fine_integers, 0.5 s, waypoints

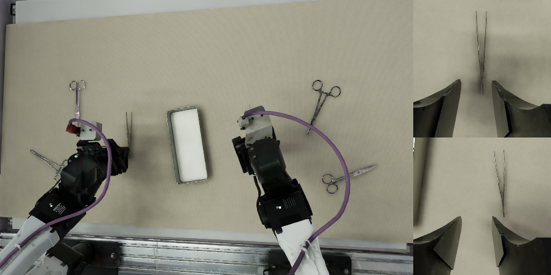R 308 -167 78, 58 35 -73, 38 -91 -14, 42. L 297 192 59, 67 -4 -74, 3 -100 8, 44. Camera 306 -198 865, 3 18 -98, 0 -98 -18
30803,-16666,7790,-26604,-4593,-9845,4219,29669,19193,5910,28686,859,11119,4355

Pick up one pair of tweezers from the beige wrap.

34903,-18329,5317,-25729,-7180,-11636,4189,32449,19689,5704,28743,539,13147,4218
